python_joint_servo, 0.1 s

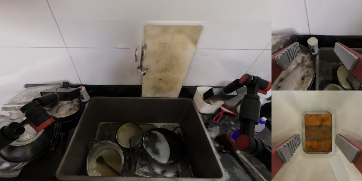R joints 146 -77 -67 -57 -2 93 -26, 635 -496 69, 37 1 -93, 1 -100 -1, 69. L joints -107 -58 135 -125 11 75 -55, 611 363 198, 86 -1 -51, -1 -100 1, 69. Torso joints 647. Base. Head 0 44. Camera 105 0 671, 72 0 -69, 0 -100 0
right.servo_j([2.541, -1.342, -1.170, -0.996, -0.036, 1.626, -0.462])
right.gripper.move(0.069)
left.servo_j([-1.873, -1.020, 2.354, -2.186, 0.191, 1.315, -0.963])
left.gripper.move(0.069)
torso.move(0.647)
base.move(0.000, 0.000, 0.000)
head.move(0.000, 0.768)

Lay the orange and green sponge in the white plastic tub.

right.servo_j([2.559, -1.342, -1.174, -1.037, -0.040, 1.685, -0.461])
right.gripper.move(0.070)
left.gripper.move(0.070)
head.move(0.000, 0.766)
